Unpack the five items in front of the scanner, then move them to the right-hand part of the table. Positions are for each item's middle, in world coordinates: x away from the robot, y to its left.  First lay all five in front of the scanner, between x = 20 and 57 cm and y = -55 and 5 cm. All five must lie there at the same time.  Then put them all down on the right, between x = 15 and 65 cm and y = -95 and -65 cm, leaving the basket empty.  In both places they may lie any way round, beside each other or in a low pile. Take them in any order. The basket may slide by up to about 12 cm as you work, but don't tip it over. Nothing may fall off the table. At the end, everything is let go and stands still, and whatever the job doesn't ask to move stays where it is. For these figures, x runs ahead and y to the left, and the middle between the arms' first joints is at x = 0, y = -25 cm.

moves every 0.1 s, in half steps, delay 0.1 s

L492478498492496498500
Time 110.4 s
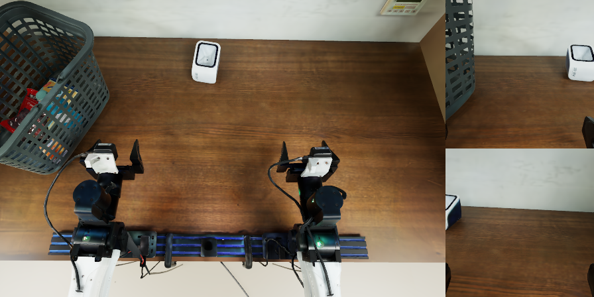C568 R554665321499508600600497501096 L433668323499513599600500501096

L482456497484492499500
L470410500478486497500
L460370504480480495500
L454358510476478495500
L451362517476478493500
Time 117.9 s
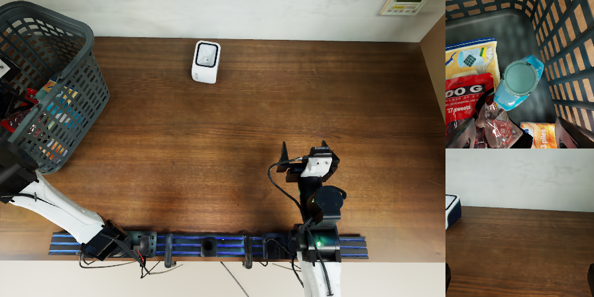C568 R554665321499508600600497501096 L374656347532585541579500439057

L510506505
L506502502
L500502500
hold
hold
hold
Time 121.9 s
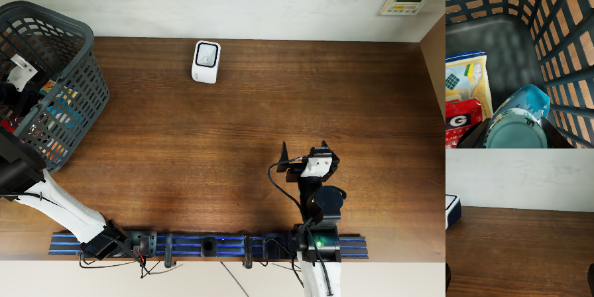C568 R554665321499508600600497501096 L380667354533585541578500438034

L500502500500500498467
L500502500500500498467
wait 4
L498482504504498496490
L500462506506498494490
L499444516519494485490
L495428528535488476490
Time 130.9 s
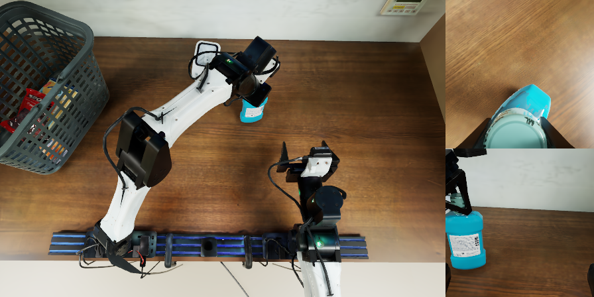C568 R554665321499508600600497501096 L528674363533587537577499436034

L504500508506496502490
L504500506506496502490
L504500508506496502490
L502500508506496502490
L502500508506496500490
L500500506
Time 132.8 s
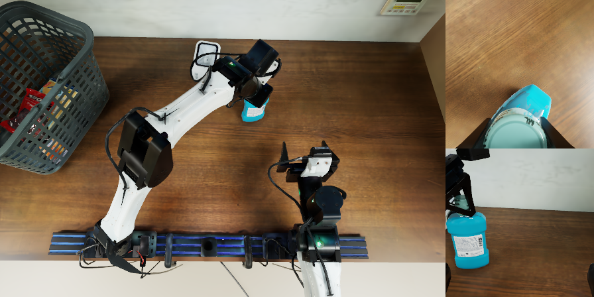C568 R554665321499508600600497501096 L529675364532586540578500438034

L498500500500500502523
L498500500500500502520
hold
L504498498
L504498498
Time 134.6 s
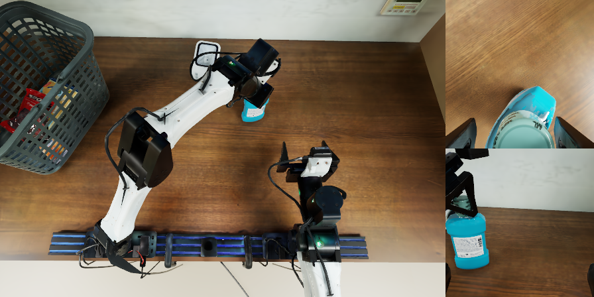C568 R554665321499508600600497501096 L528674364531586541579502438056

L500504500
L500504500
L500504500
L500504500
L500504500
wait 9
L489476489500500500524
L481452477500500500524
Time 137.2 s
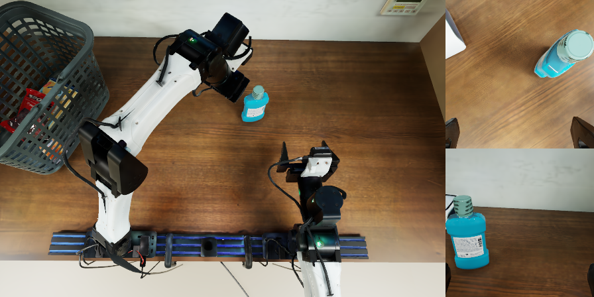C568 R554665321499508600600497501096 L503654359521590538582505443080

L420426508514492499500
L404426509512490501500
L420434506512492499500
L424434504512492501500
L420436502510492501500
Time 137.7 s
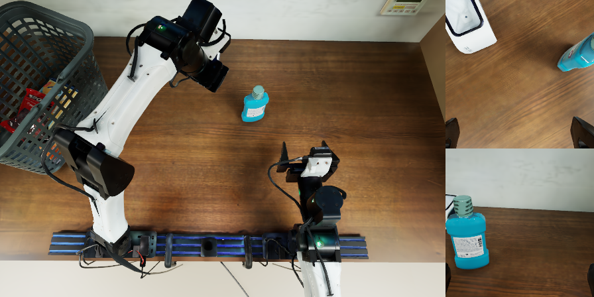C568 R554665321499508600600497501096 L491648361517590541584508446080

L406434505512490503500
L422436504514492501500
L424434500514494501500
L418436498512494503500
L404434501512490503500
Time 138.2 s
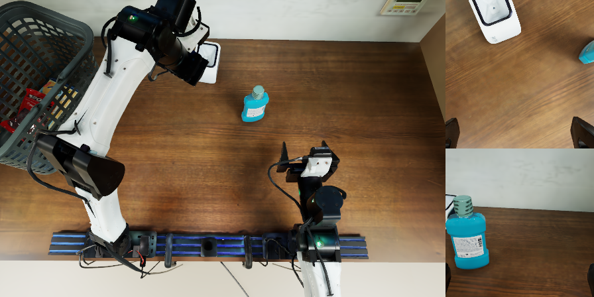C568 R554665321499508600600497501096 L478644362513590541586511450080

L424438498514492501500
L426438494514492501500
L419440492514492503500
L403438493512490505500
L423444492512492503500
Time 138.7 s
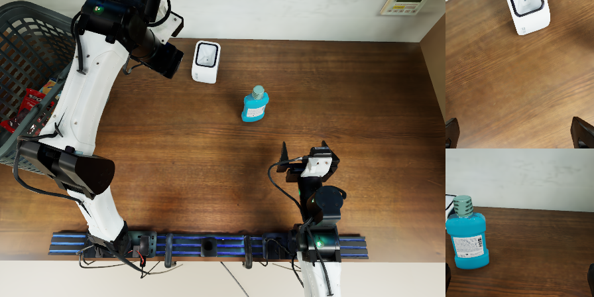C568 R554665321499508600600497501096 L463639364507590543588515455080

L425442490514494503500
L419444488514494503500
L405442487514490505500
L427444486514492503500
L431446484512494503500
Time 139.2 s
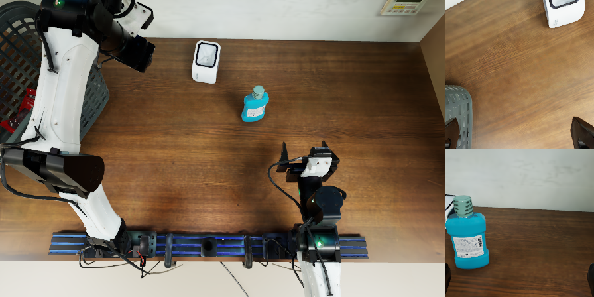C568 R554665321499508600600497501096 L447635365501589546590519461080

L425446482512494503500
L409446483512490505500
L431452484512492503500
L433454482512494503500
L427456480512494505500
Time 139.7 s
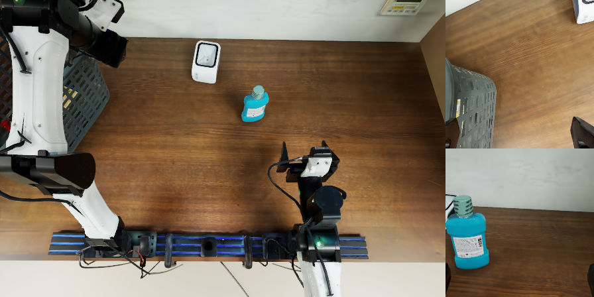C568 R554665321499508600600497501096 L432630365496588548592522467080

L411452477512492505500
L433452476512494505500
L435454475512494505500
L431460476510494505500
L414460472510490507500
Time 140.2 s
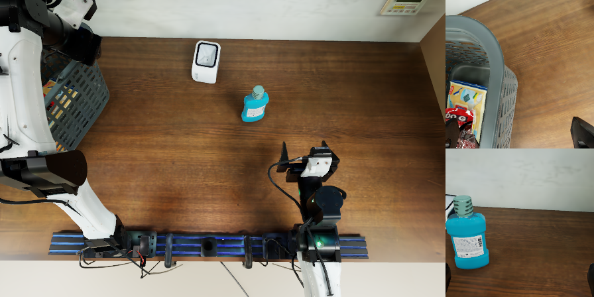C568 R554665321499508600600497501096 L418628364491587549593525472080

L435464475510494505500
L437474477506494506500
L431476478506494506500
L415480476504492508500
L435488481502494506500
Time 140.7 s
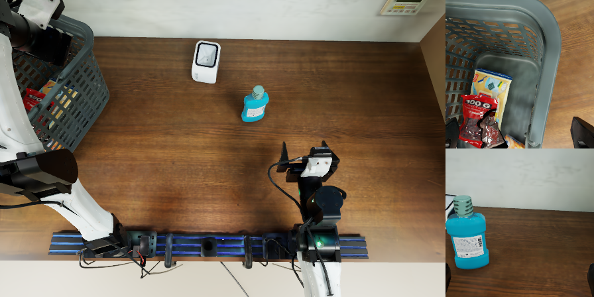C568 R554665321499508600600497501096 L403625362485585551593530479080

L439502485498494506500
L433514488496494504500
L415520484494492504500
L433516490496494502500
L439522491496496502500
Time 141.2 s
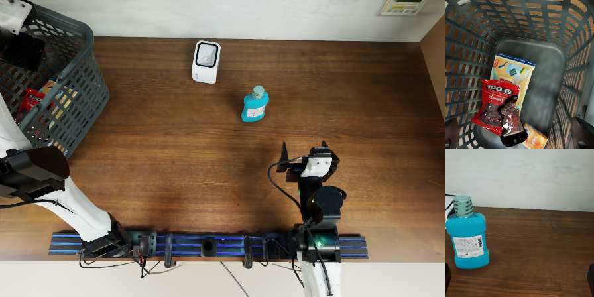C568 R554665321499508600600497501096 L388627359479585547593532484080

L439526489496496502500
L425534482492492502500
L443540483488494501500
L449554483486494499500
L449562479484494499500
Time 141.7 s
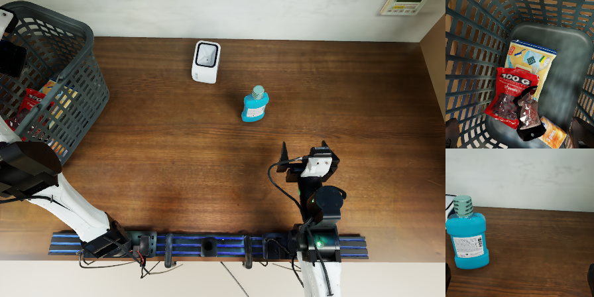C568 R554665321499508600600497501096 L376632357476587544593533486080

L438570471480492497500
L451556475484494499500
L458564472480494499500
L466572468478494497500
L462584462474492497500
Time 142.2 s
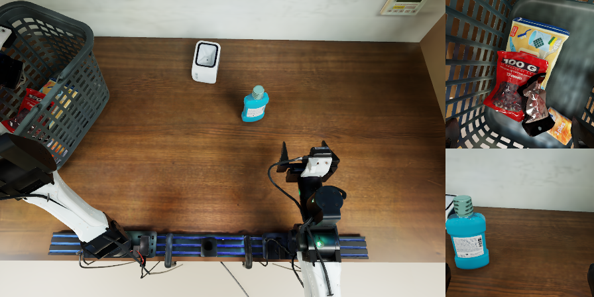C568 R554665321499508600600497501096 L368642354476591535594530485080

L466570468478492497500
L474574467478492497500
L480578465476494497500
L484586459474492497500
L484568463478494499500
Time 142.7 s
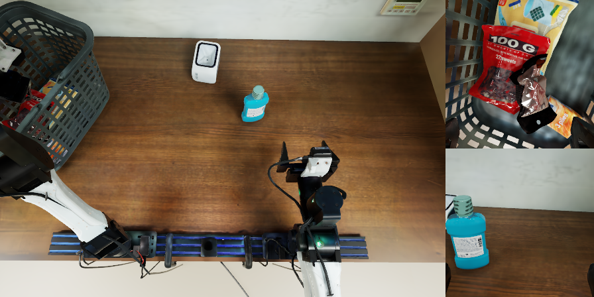C568 R554665321499508600600497501096 L365658350479596520595525483080

L488562467480494499500
L488554471482494499500
L492554470484494499500
L493550474486494499500
L495542474486494499500
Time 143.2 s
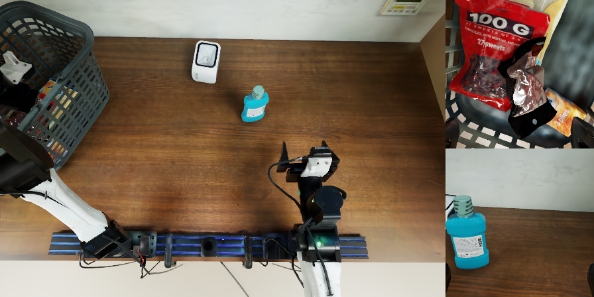C568 R554665321499508600600497501096 L364667347480597512596522482080

L495534476488494501500
L495532478490494501500
L495532480490494501500
L497532480490494501500
L497532480490494499500
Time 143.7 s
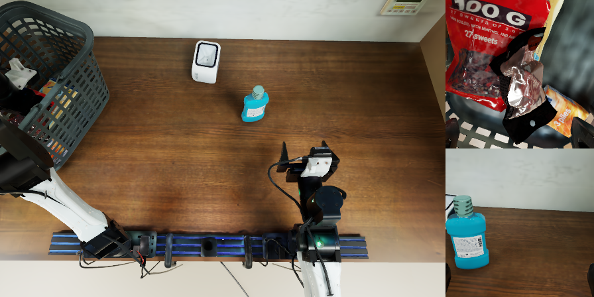C568 R554665321499508600600497501096 L364671345480598507596521482080

L499528480490494499500
L499522484492494498500
L499518484494494500500
L499514484494494500500
L499514484494494500500
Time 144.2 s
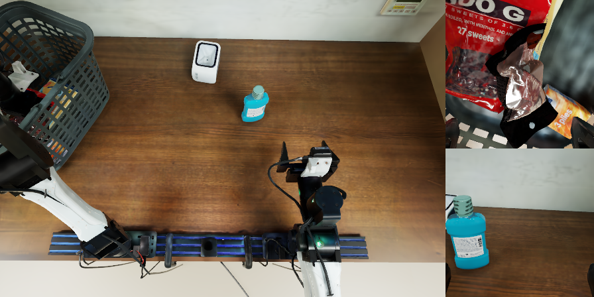C568 R554665321499508600600497501096 L364673345480598505596520481080

L499512486496496500500
L499510488
L498502492
L498496496
L496494498
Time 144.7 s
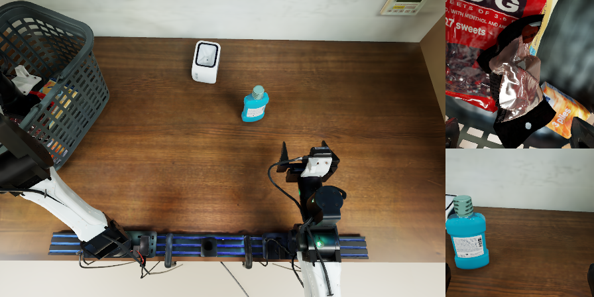C568 R554665321499508600600497501096 L364676343481598502596519482080

L498494498
L498494498
L498494498
L498494498
L500494500
L500492500
L500492500
L500492500
L500492500
L500492500
L500494500
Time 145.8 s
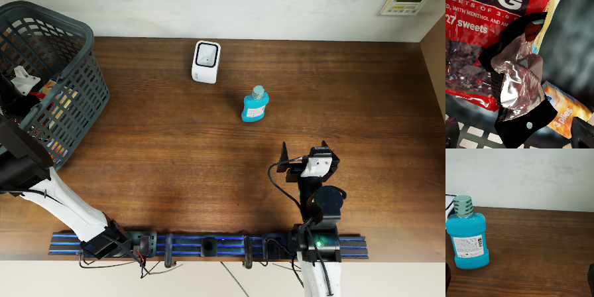C568 R554665321499508600600497501096 L364676343480598502596520483080

L500496500
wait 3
L500506502
L498512502
L498518502500498500500
L498522498
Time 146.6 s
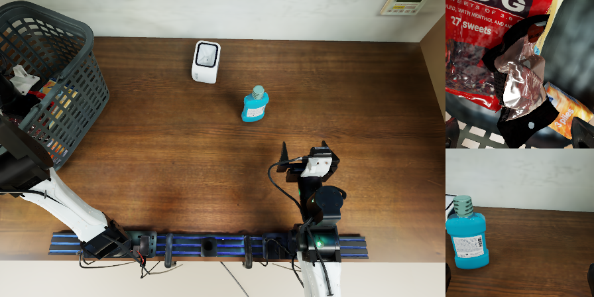C568 R554665321499508600600497501096 L363675343480598503596521483080

L498524498
L498524498
L498524498
L498526498
L496526498498498498500
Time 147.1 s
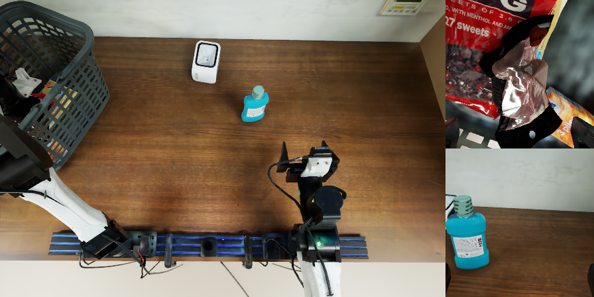C568 R554665321499508600600497501096 L363679343479598503596521484080

L498528498
L498530498
L498532498
L498530498
L498532498496498496500
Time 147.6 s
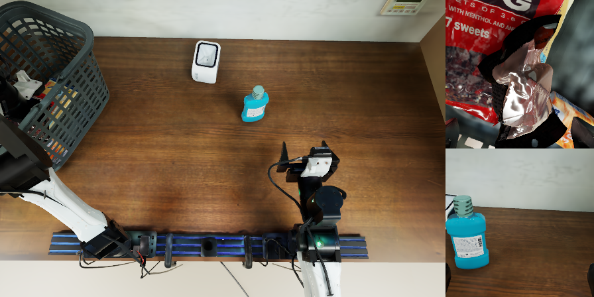C568 R554665321499508600600497501096 L362681343479598504596522485080

L500536498496498496500
L500540498496498496500
L500544498494498496500
L498544498494496496500
L498546498494496496500
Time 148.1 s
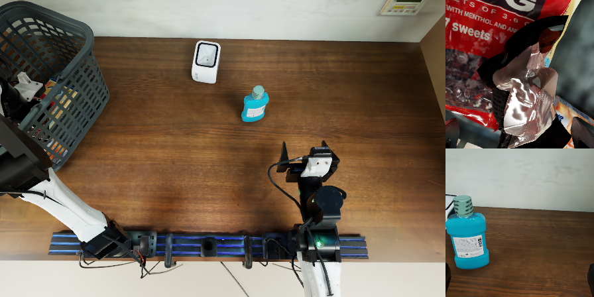C568 R554665321499508600600497501096 L361683344478597505596522485080

L498550496494496494500
L498552494492496494500
L498554494492496494500
L500558496492496494500
L500562494490496493500
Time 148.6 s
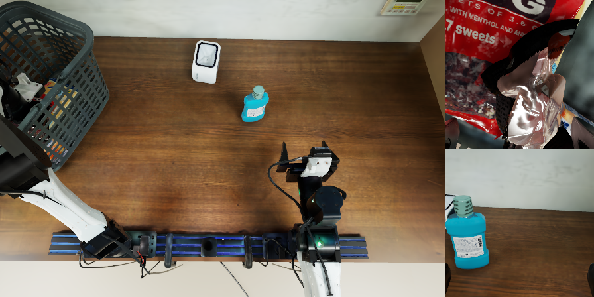C568 R554665321499508600600497501096 L360685344477597506596524486080

L500562494490496493500
L500560494490498493500
L502552494492498494500
L504548494492498494500
L504544494490498495500
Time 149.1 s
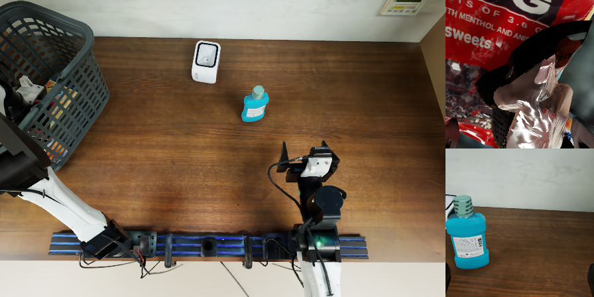C568 R554665321499508600600497501096 L360688344477597506596523487080

L504540494492498494500
L504540496492498494500
L504540494492498494500
L504534494492498494500
L502522496496498496500
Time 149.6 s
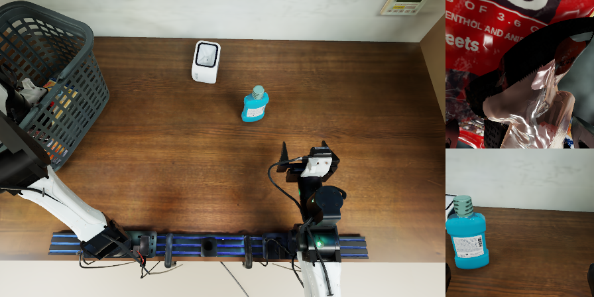C568 R554665321499508600600497501096 L359691344478598503597522487080

L504514500
L506510502
L504510502
L504508502
L504506502
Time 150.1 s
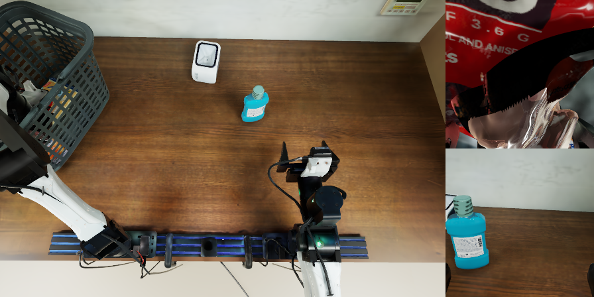C568 R554665321499508600600497501096 L359692343478598501597522488080

L504504502
L500500500500500500500
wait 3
L500500500500500500460
L500500500500500500460
L504500502500500498460
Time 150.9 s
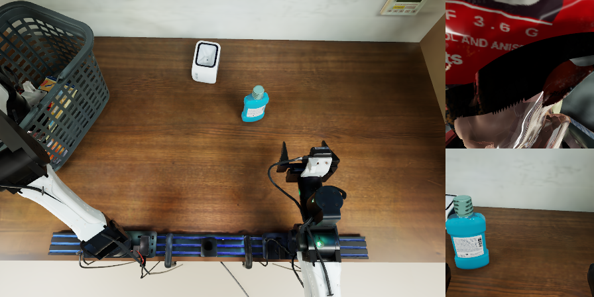C568 R554665321499508600600497501096 L359693343478597501597522488054

L504500504500502498460
L504500504502502500460
L502498504502502500460
L504498502
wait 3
L500470500
L496442500504500502490
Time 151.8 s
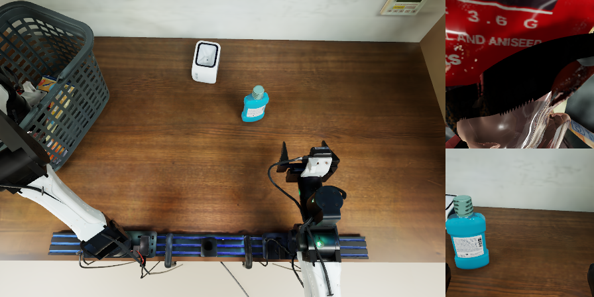C568 R554665321499508600600497501096 L359693343478598501597522488048

L488394503512500507490
L474352507521500515490
L466362510521500521490
L460336502527498527490
L465318490528498529490
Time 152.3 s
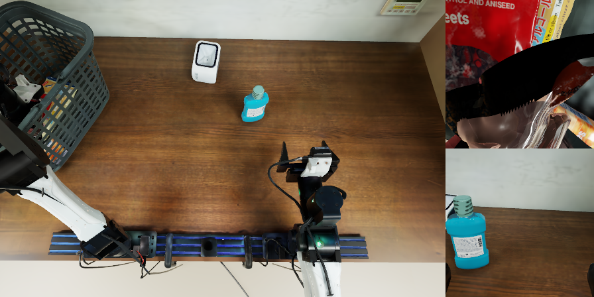C568 R554665321499508600600497501096 L361683342483598503598517488048

L467344490523498527490
L471330486528498531490
L483322475526496529490
L483350477521496527490
L487334477528496531490
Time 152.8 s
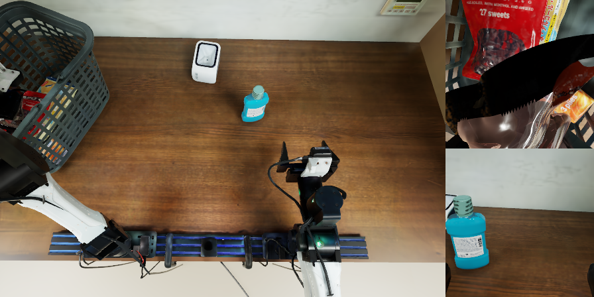C568 R554665321499508600600497501096 L360663340478597511597523490048

L496326466528496531490
L496352470523496527490
L504338468530494530490
L516330461534494528490
L512358465527494525490
